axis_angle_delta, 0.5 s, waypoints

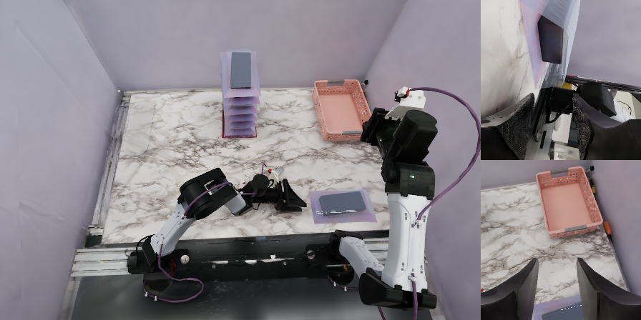R 283 -358 371, 94 -18 -30, -19 -98 0, 43. L 169 -197 43, 2 -98 -18, 4 -18 98, 42. Camera -148 45 959, 49 -3 -87, -4 -100 1

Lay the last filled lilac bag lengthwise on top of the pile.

right position: 0.0 -0.1 0.0; rotation: -0.61 -0.68 0.41 0.3; gripper: 4.3
left position: 0.3 -0.7 0.0; rotation: -0.61 -0.79 -0.02 2.5; gripper: 4.4
